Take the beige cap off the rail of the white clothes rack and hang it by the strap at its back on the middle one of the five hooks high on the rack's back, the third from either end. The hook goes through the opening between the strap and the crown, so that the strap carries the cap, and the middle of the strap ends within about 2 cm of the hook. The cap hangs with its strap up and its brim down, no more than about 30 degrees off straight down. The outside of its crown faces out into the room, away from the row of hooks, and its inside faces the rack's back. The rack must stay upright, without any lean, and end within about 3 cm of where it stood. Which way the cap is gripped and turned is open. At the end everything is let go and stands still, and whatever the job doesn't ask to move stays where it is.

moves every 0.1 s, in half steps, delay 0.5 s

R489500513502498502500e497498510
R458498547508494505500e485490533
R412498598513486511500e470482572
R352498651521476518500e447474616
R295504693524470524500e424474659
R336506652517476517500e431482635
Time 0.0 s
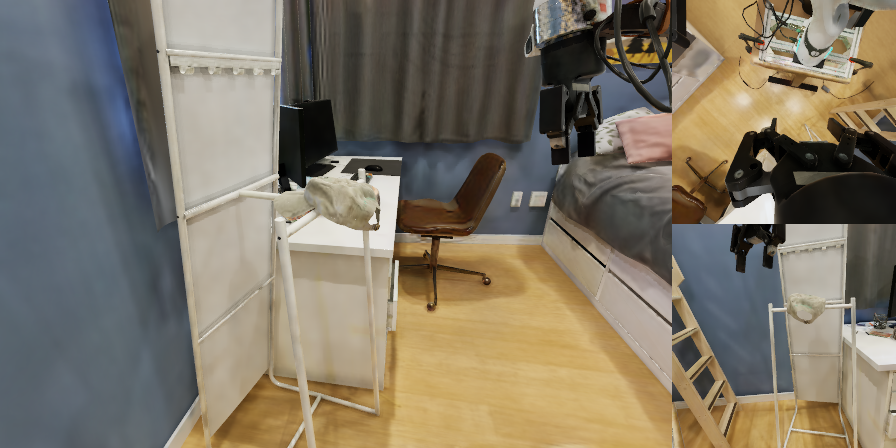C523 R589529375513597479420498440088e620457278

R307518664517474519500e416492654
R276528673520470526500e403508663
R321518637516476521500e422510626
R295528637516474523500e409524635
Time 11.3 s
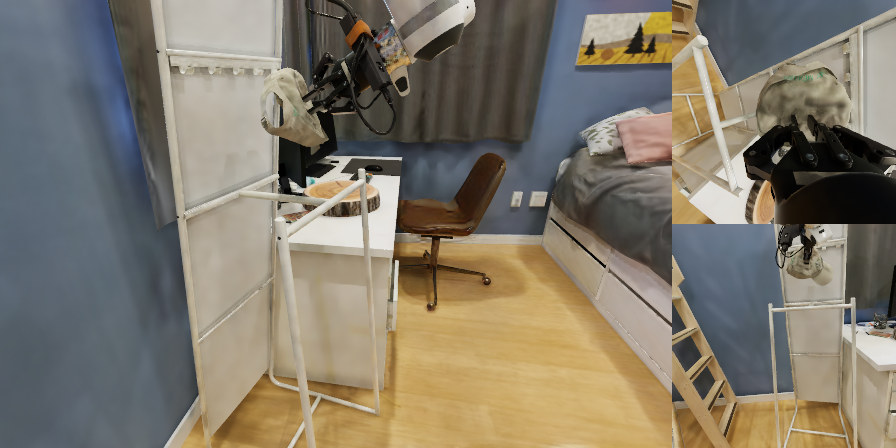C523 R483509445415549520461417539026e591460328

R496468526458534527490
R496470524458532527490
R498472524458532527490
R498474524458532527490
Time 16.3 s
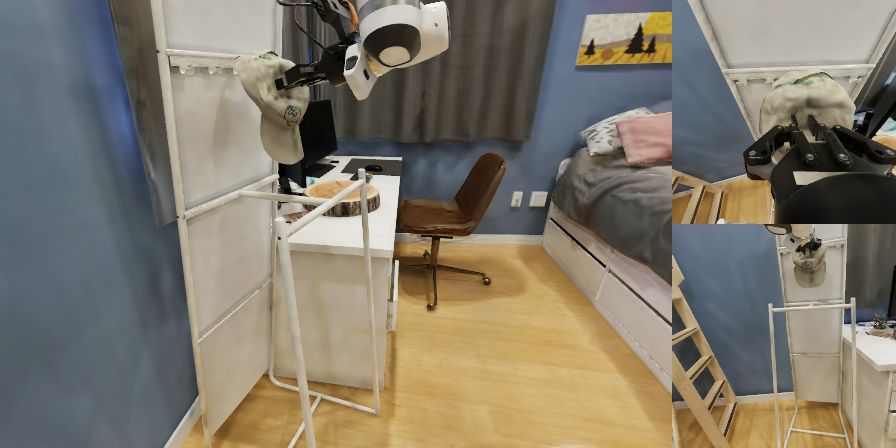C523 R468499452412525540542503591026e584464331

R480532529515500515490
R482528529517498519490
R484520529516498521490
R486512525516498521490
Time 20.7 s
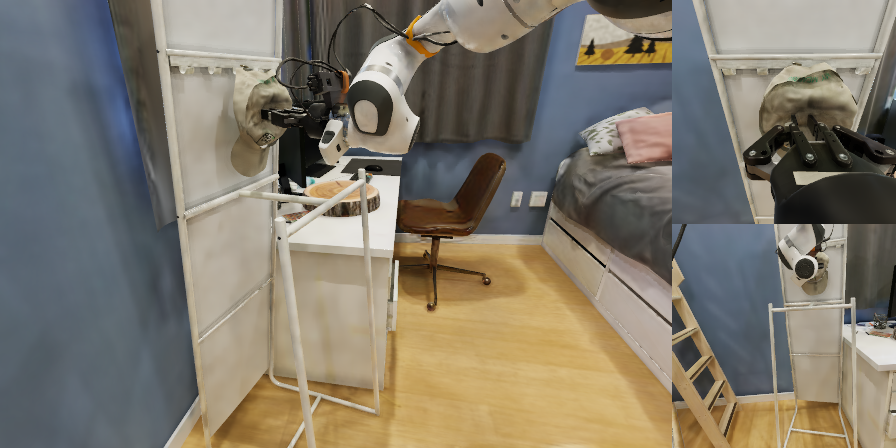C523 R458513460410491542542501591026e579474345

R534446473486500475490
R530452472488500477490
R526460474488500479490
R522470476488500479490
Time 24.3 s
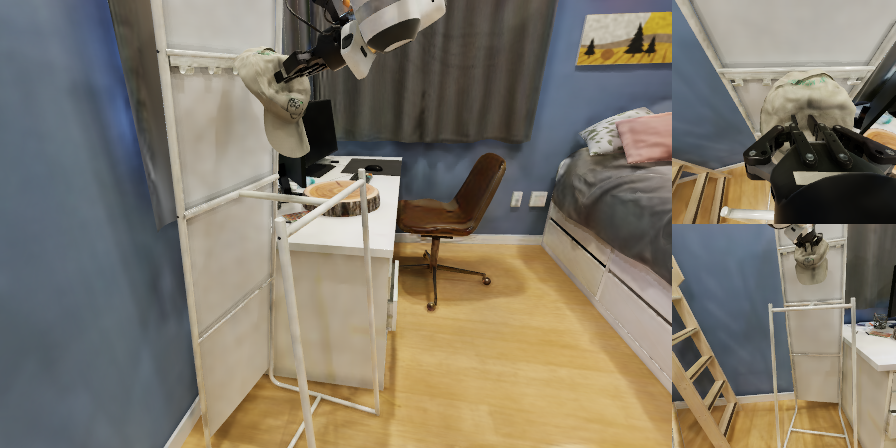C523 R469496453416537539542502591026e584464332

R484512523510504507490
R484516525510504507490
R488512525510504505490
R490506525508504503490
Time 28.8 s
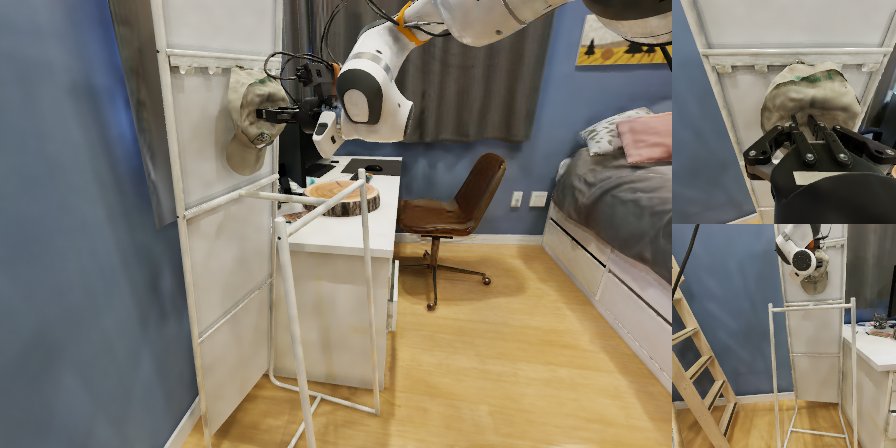C523 R455513460410497544544501590026e578475346

hold
hold
hold
hold
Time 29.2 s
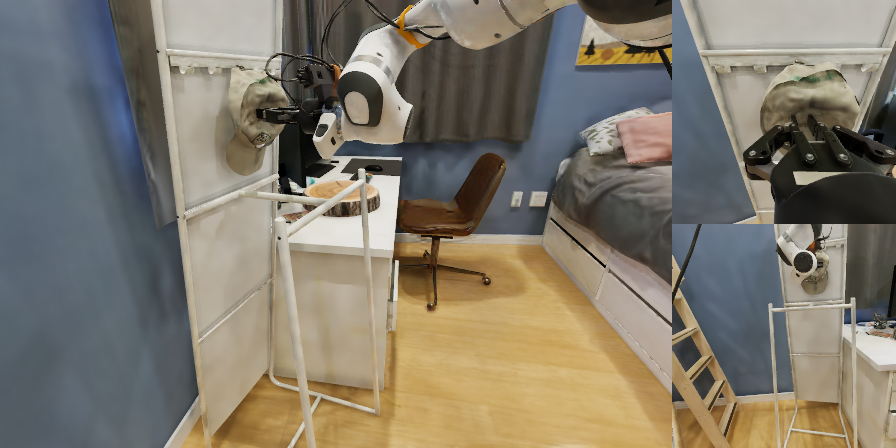C523 R455513461410496543543501590026e578476347

hold
R500502498500500498530
R500502498500500498530
R500502498500500498530
R500502498500500498521
R500502498500500498511
hold
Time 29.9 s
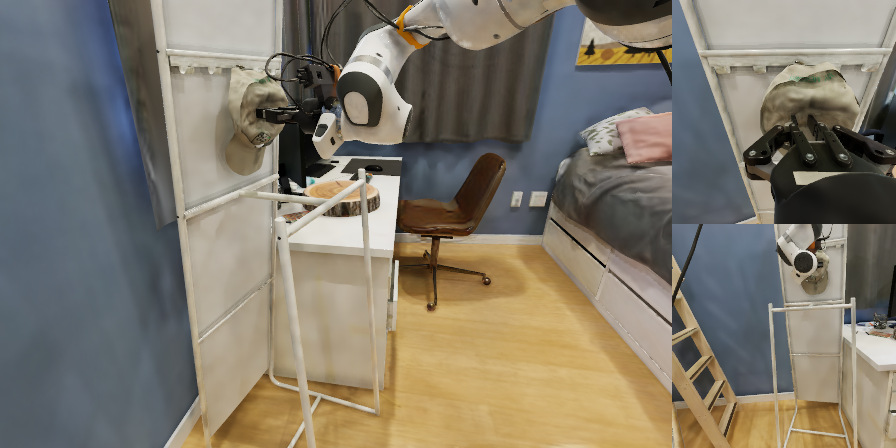C523 R455513461410496543543501590026e578476347

hold
hold
hold
hold
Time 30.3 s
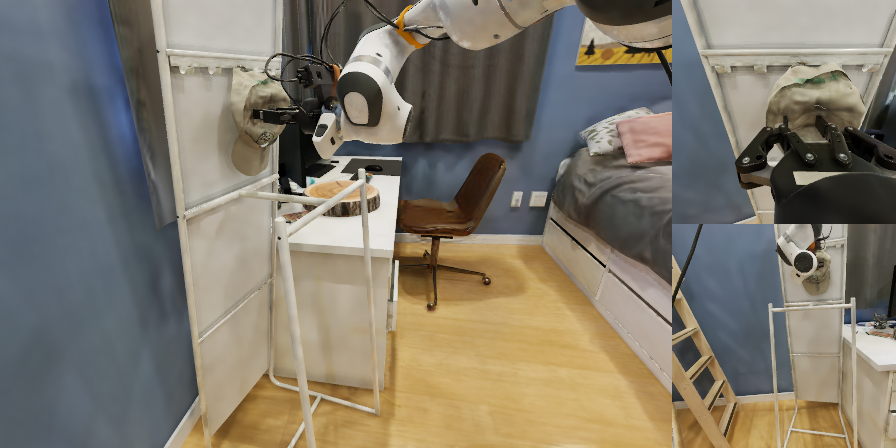C523 R455513461410496543543501590055e578476347

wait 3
R508500497498500500512
R515500491498500500513
R527500486498500500510
R540500479
R560498471
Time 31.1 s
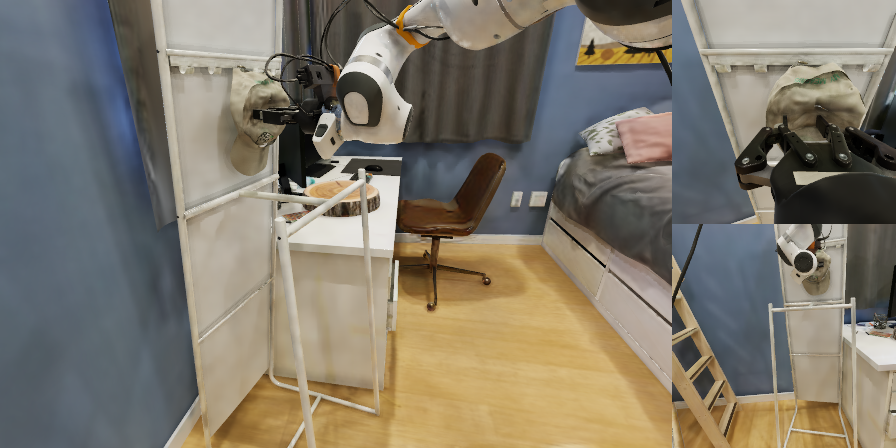C523 R455513461410496543543500590055e578476347

R573496463
R588488453
R594482447
R588482447
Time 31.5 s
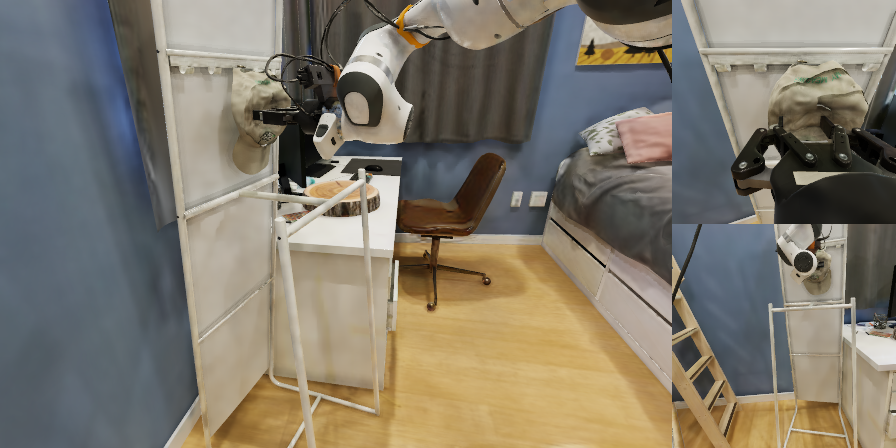C523 R456514460410497543543500590068e579475346

R580482448
R568484451
R558486456500498506500
R547486461500496506500
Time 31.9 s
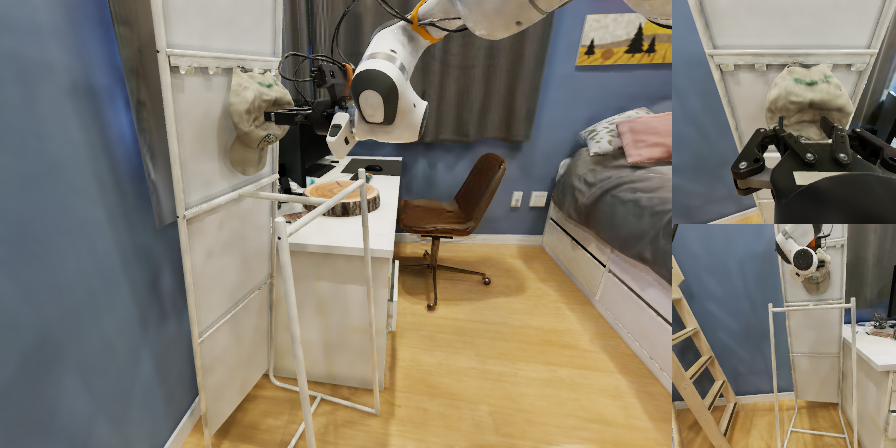C523 R465513458410498544544500590068e583470342

R541488467500498506500
R536488473498498506500
R532490474498498506500
R530488476497496508500
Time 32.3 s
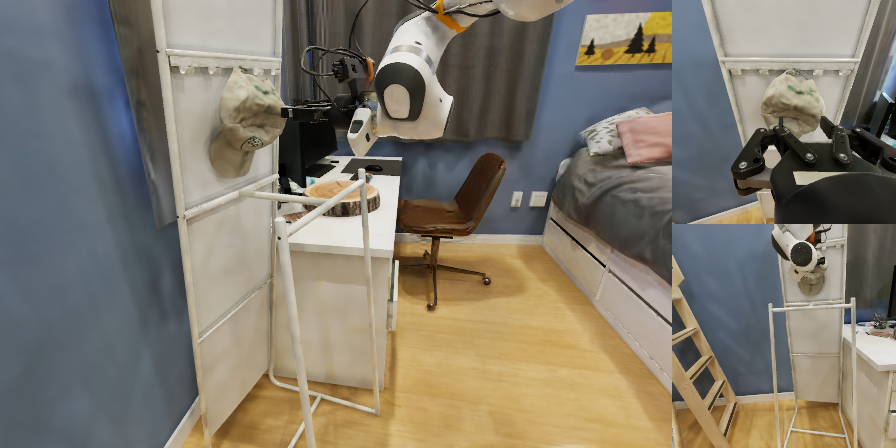C523 R474511453410499544544499590068e588465336

R530488478497496508500
R528488480497496508500
R523490482498498506500
R517492483498496506500
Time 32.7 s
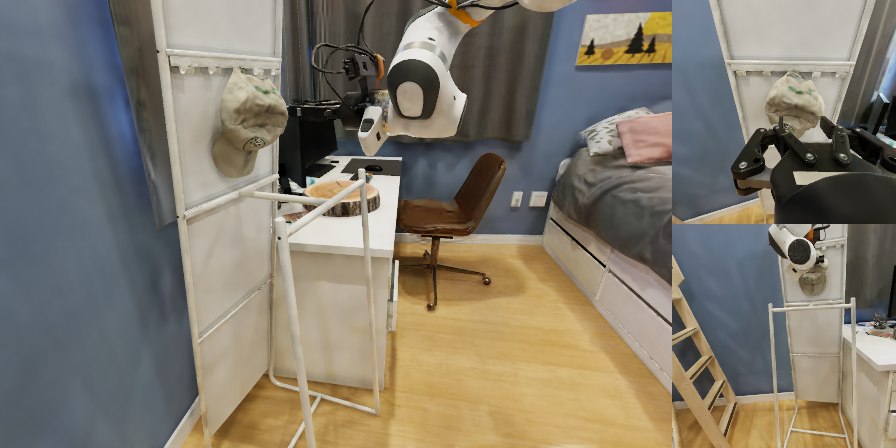C523 R478511451410499544544499590068e590462332

R513492485498496506500
R511492487497496508500
R511492489497496508500
R511492489498496506500
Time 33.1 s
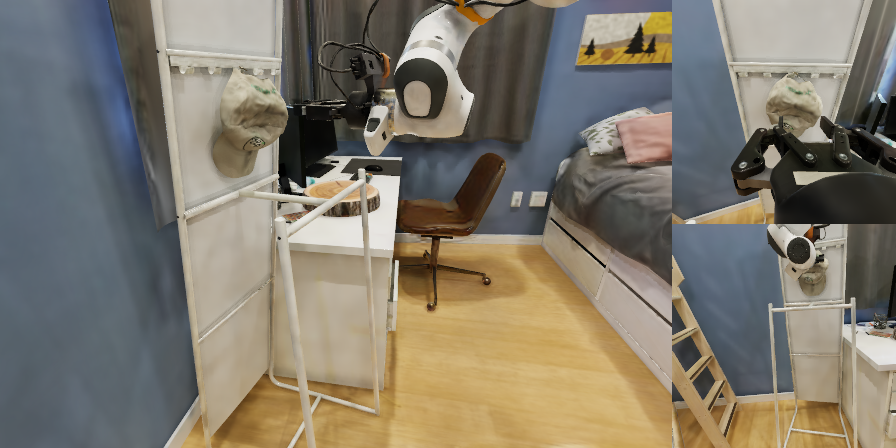C523 R480510450410498544544499590068e591461331

R511494491498498506500
R507496492
R502496494
hold
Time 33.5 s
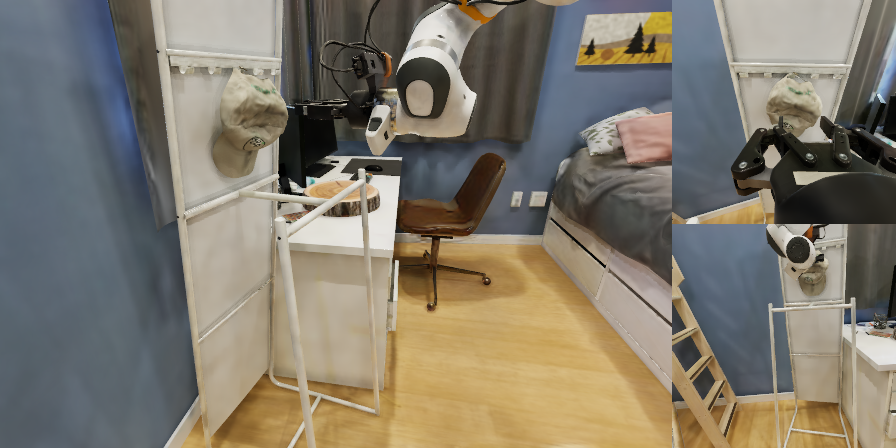C523 R481510449410498544544499590068e592461330

hold
hold
hold
hold
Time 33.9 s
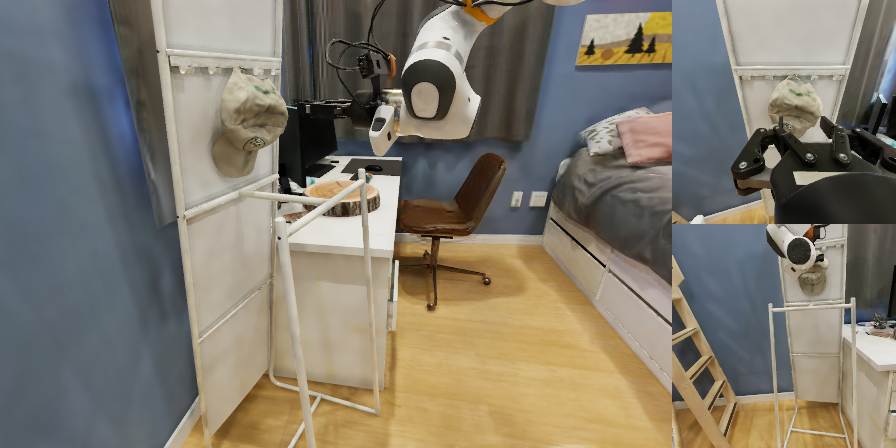C523 R482509448410496543543501590068e592460329

hold
hold
hold
hold
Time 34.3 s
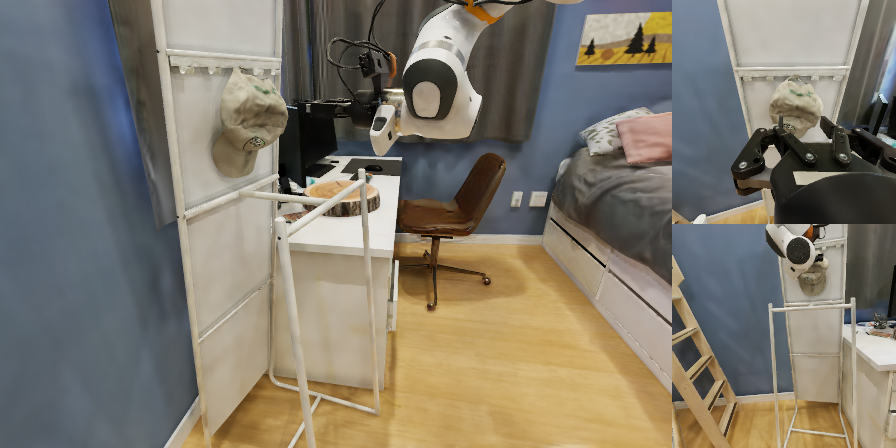C523 R482509447410496543543501590068e593460329

hold
hold
hold
hold
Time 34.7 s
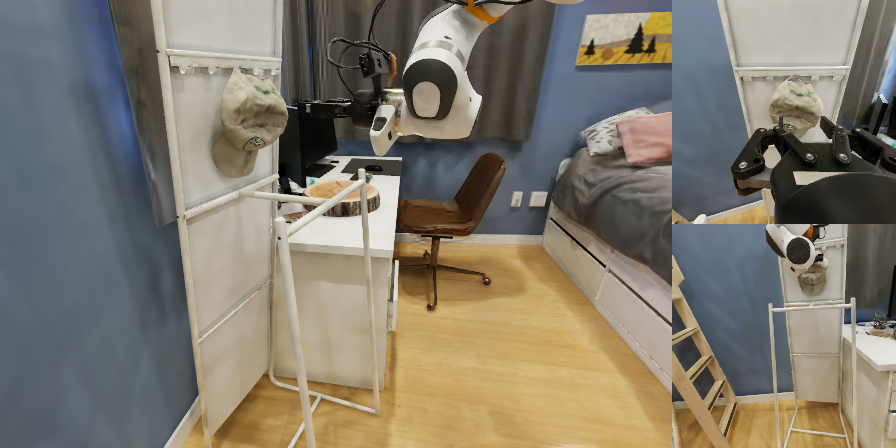C523 R482509447410496543543501590068e593460329

hold
hold
hold
hold
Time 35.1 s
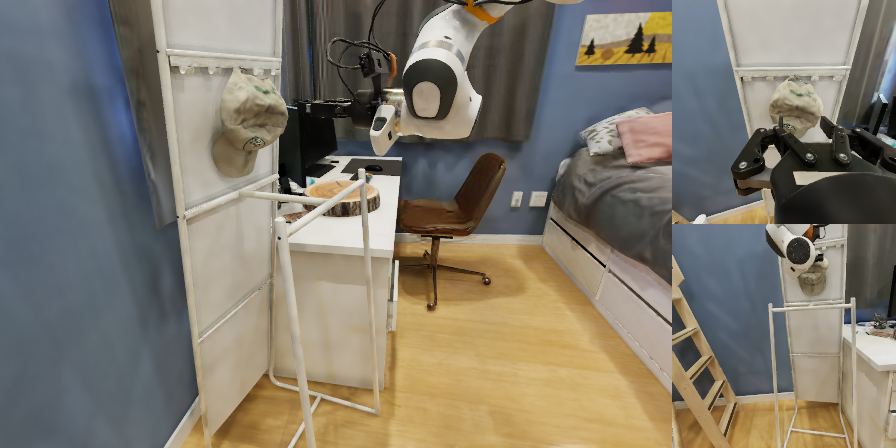C523 R482509447410496543543501590068e593460329

hold
hold
hold
hold
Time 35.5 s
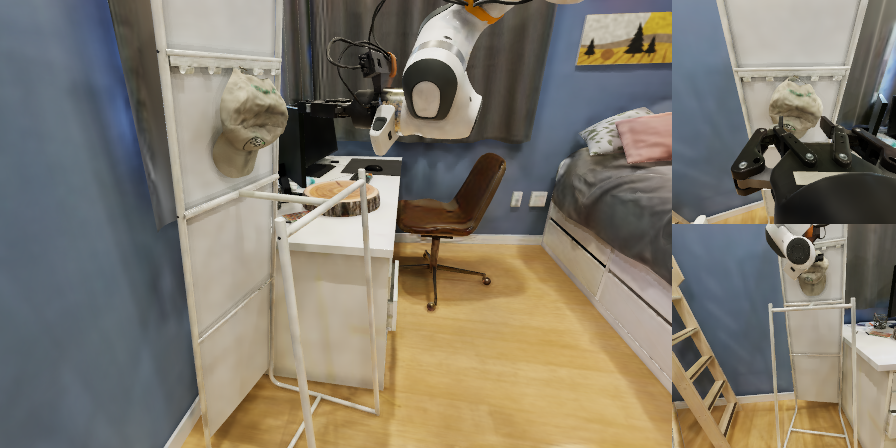C523 R482509447410496543543501590068e593460329

done
